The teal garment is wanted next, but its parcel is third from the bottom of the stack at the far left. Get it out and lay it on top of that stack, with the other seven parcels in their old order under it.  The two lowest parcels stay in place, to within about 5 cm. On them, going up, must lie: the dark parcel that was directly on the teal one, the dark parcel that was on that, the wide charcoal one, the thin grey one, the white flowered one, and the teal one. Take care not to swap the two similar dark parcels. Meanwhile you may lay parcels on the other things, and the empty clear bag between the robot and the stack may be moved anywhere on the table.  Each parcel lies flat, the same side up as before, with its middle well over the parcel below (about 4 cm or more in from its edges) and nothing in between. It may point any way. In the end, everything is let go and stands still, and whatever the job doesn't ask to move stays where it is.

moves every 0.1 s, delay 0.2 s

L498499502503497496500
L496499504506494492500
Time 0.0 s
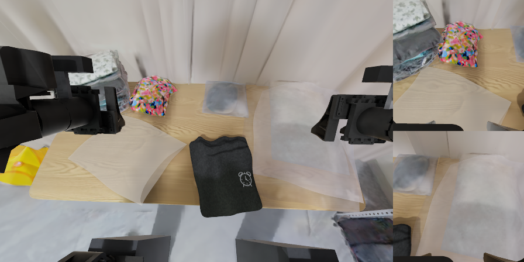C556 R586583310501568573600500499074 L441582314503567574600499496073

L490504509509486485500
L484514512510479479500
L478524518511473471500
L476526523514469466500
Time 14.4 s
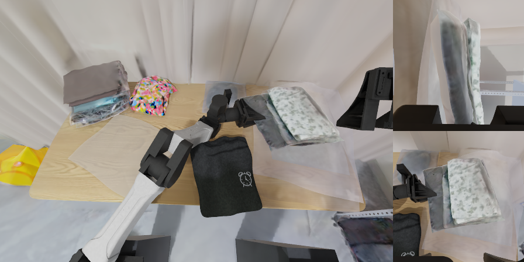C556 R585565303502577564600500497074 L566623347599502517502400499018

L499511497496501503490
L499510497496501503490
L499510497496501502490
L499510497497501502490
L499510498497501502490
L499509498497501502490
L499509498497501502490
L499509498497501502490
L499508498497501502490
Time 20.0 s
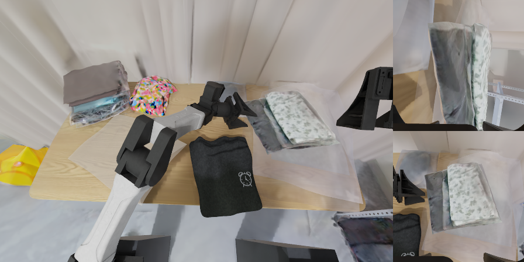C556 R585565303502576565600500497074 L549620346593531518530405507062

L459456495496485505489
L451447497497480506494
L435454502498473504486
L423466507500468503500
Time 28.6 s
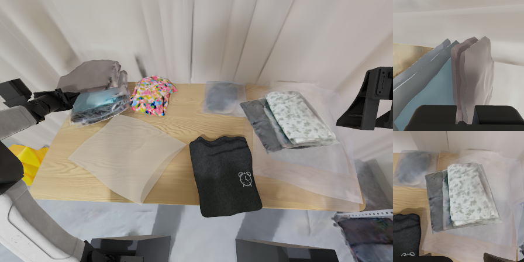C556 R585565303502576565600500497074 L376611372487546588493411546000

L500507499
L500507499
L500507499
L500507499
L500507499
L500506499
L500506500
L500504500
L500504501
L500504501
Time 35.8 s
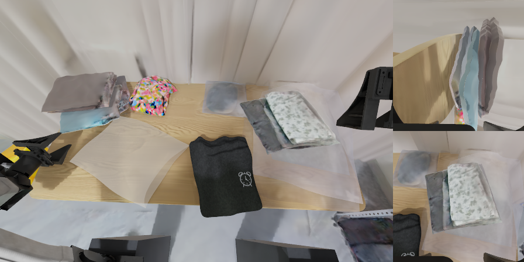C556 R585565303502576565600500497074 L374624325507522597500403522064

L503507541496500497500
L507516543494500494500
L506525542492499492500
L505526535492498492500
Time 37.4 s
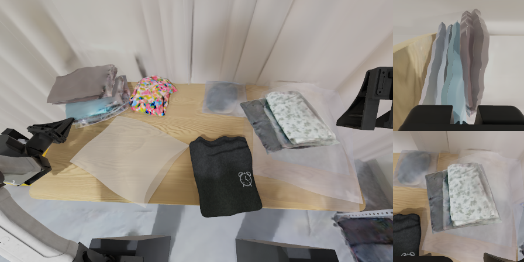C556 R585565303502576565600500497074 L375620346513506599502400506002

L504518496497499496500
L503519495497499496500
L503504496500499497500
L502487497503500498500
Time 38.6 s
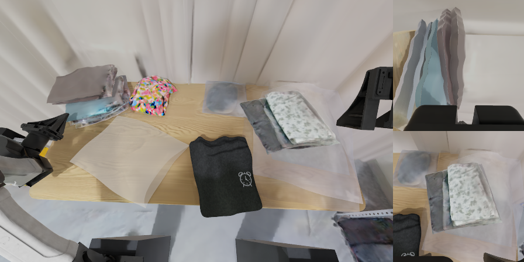C556 R585565303502576565600500497074 L376612346513494599497400495000

L500491499
L500492500
L500492500
L499492500
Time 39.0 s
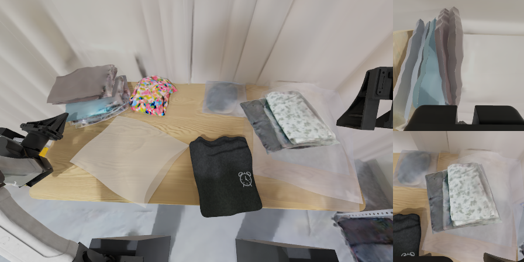C556 R585565303502576565600500497074 L376611345514494599497400494000

L499492500
L499492500
L499495500
hold
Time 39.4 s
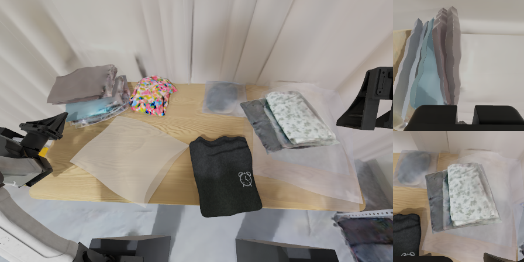C556 R585565303502576565600500497074 L376609345514493599498400493000

L499502501
L499502501
L499502501
L499502500
L499502500
L499502500
L500502500
L500502500
L500502500
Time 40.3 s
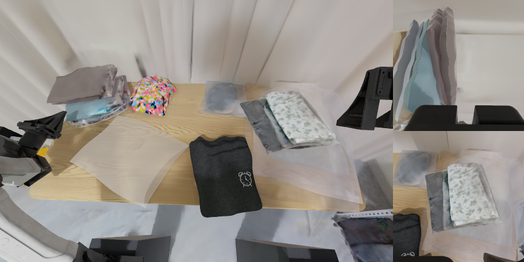C556 R585565303502576565600500497074 L376608345513492599498400492000

L500502500
L500502500
L500502500
hold
L501508506494498499500
L502514512489496499500
L499512517485494501500
L498505522483493504500
L498503523482492505500
L497504522480491506500
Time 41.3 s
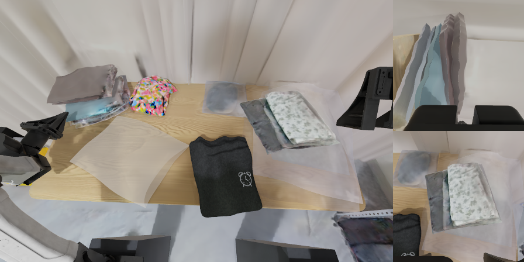C556 R585565303502576565600500497074 L375612348508501600496400501000

L495508521479491505500
L496512519478491503500
L496513518477490502500
L497514516476490501500
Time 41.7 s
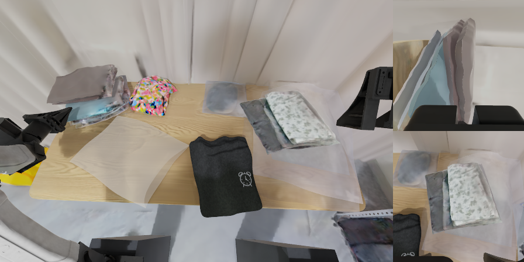C556 R585565303502576565600500497074 L375612354500518598499402518000

L499526513474491499500
L500537511473491498500
L504556497474493496500
L508574485474495495500
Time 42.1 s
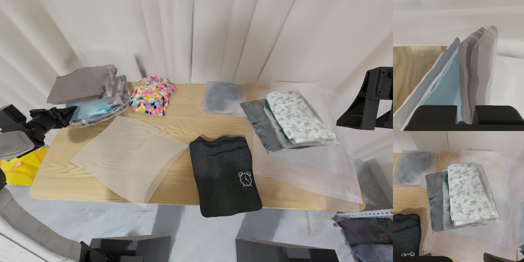C556 R585565303502576565600500497074 L375618359491541591495409541000

L511583466472498491500
L514593450467498487500
L513594441466497486500
L513594435466497486500
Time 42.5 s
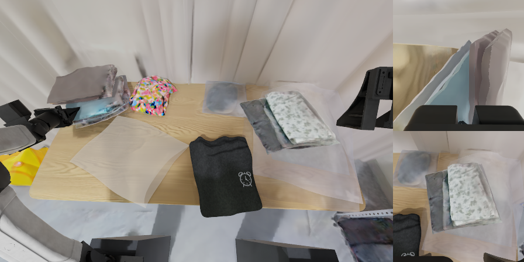C556 R585565303502576565600500497074 L375620360489546588493411546000

L513589424467501484500
L513586417467505482500
L511579415470509482500
L511572417473511483500
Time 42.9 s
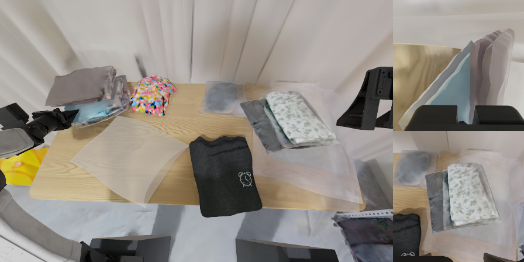C556 R585565303502576565600500497074 L374621354490547588494412547000

L514569425475511484500
L517565435477509485500
L520564447477507486500
L523564455477504486500
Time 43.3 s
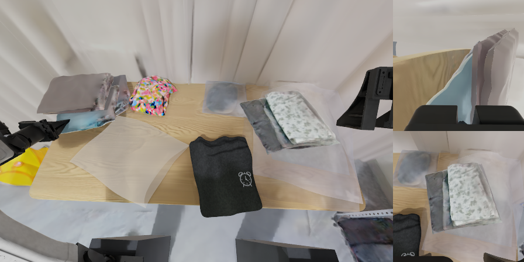C556 R585565303502576565600500497074 L371621343497549587497413548000

L518537475486505491500
L513511492495506495500
L510497495497506497500
L507485498499506498500
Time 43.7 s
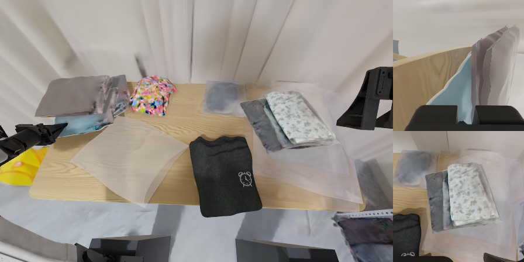C556 R585565303502576565600500497074 L371622340500549587500413549000

L508483490500507497500
L510480482502508497500
L507482468504510497500
L502486458506511498500
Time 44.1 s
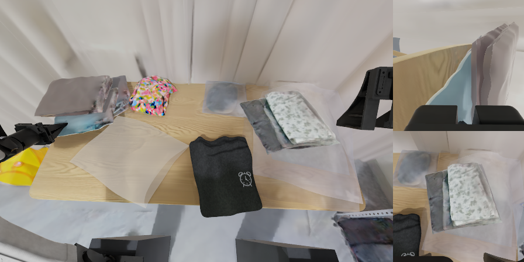C556 R585565303502576565600500497074 L372620340503550587499413550000

L500504455509511498517
L500520459512511497517
L506527472516510496540
L507527485520508496529
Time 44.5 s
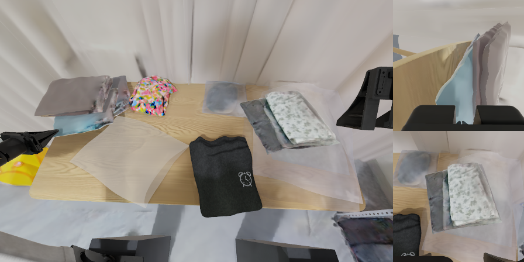C556 R585565303502576565600500497074 L369619328507546589499411546010

L505516495521506500536
L501500500520504503516
L496487503517503506509
L496489503512503505500
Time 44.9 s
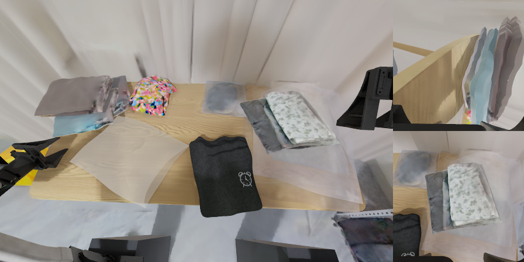C556 R585565303502576565600500497074 L371627322511531594497405532063

L500497500506504501500
L503504498503504498500
L503507497502503497500
L503507497501503497500
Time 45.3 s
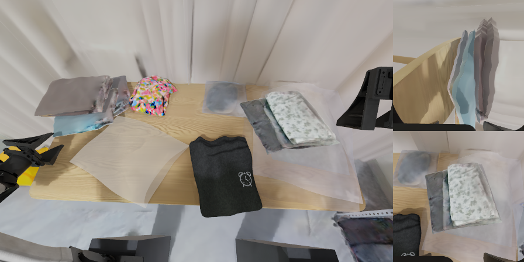C556 R585565303502576565600500497074 L369623324510524597503403524063

L502506497501502498500
L501502497
hold
hold
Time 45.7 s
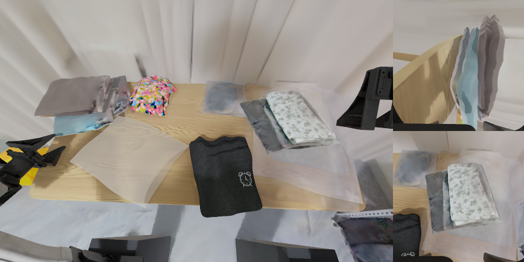C556 R585565303502576565600500497074 L370625323512522597501403522063

hold
hold
hold
L496498510500499502500
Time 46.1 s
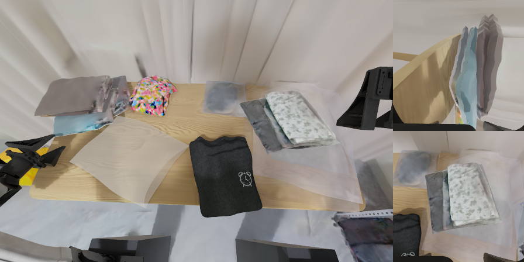C556 R585565303502576565600500497074 L370624323513522597502402522063

L491495519500497504500
L491495522500497504500
L491493524500497504500
L495493524500498503500
L497495523
L498496522500499502500
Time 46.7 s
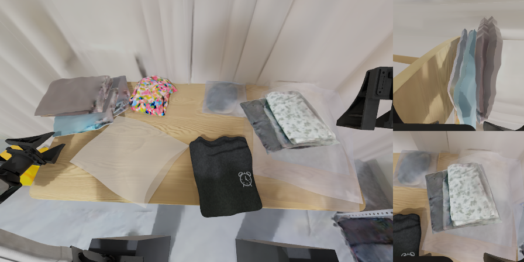C556 R585565303502576565600500497074 L369624326512521597502402521063

L499496521
L500497519500500502500
L502499518500500501500
L500501515
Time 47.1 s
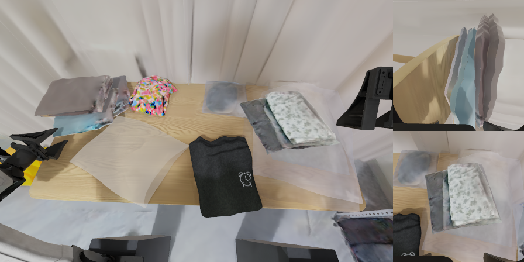C556 R585565303502576565600500497074 L370624330514521597502402521063

L499503512499498500500
L497501510
L496498509
L496496509500498503500
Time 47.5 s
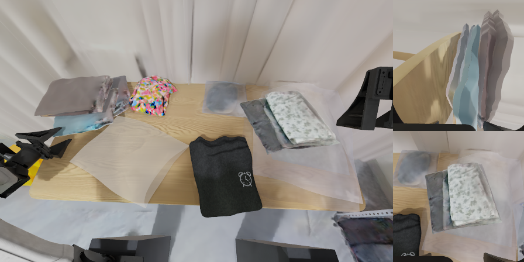C556 R585565303502576565600500497074 L371626331515522596500402522063

L496496509500498503500
L496497509500498503500
L496497509500498503500
L496497509
L497497507
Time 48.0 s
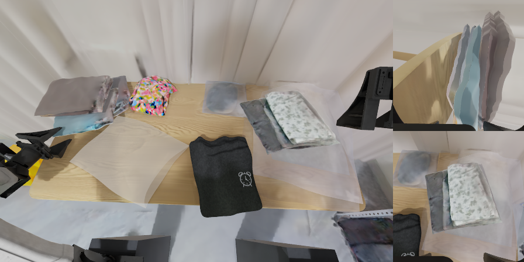C556 R585565303502576565600500497074 L371626332515522596500403522063

L498499503
hold
hold
hold
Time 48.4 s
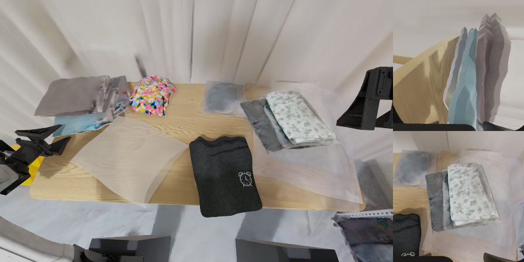C556 R585565303502576565600500497074 L370625334513522597502402522063

L500500503
L500500507500499499500
L501500512
L502500516
L503499516
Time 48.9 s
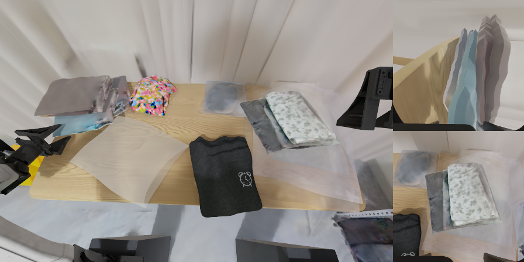C556 R585565303502576565600500497074 L370625335512522597502403522063

L502499515
L505497504504502498485
L507497495508504497485
L506495492511503497474
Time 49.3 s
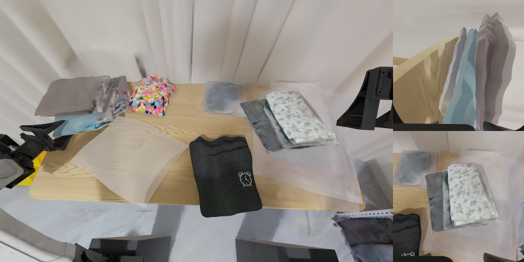C556 R585565303502576565600500497074 L371625340513522597501402522055

L507494490514504497487
L507494491513504498475
L506495492511504499487
L504496497506502500483
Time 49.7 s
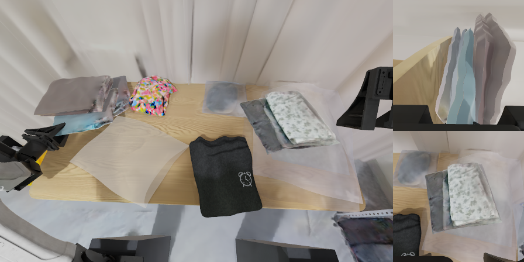C556 R585565303502576565600500497074 L371625340513511598498401511026

L502504502501501501487
L503508501499501500481
L501507500499500500481
L502507499499501500481
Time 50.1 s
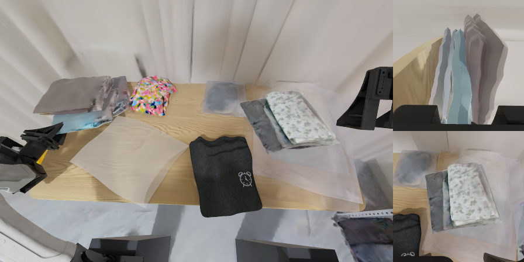C556 R585565303502576565600500497074 L371622341513505599499400506019

L502507499
L502507499
L506497496500502500490
L510486493502504500490
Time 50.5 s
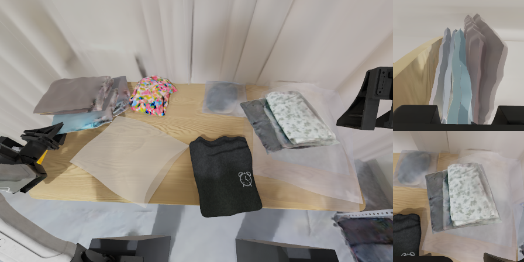C556 R585565303502576565600500497074 L371622341513505599499400505019

L508476494505502498490
L506466495509500496490
L502458498511500498490
L499449501513501500490
L499452502513501504490
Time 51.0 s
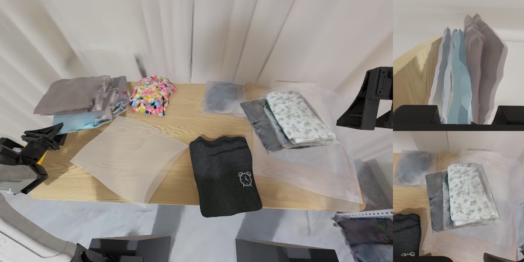C556 R585565303502576565600500497074 L371621340512504599494400505019

L499455501513501507490
L499456501513501510490
L500457501513501511490
L500458501513501512490
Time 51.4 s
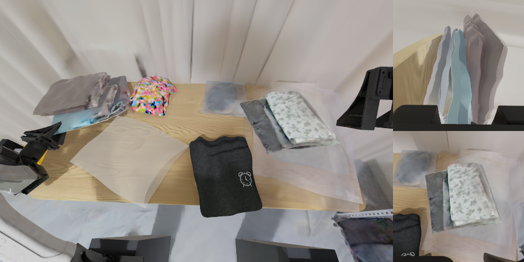C556 R585565303502576565600500497074 L371620340512503599487401505019

L500458501513501512490
L500459501513501512490
L500461501512501513490
L500464501511501513490
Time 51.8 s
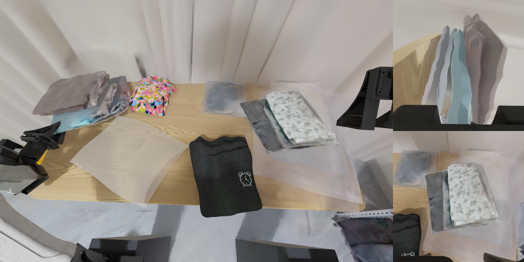C556 R585565303502576565600500497074 L371619340512502599486401504019

L501469500510501511490
L502474500508501509490
L502481499506501507490
L501489500503501505490
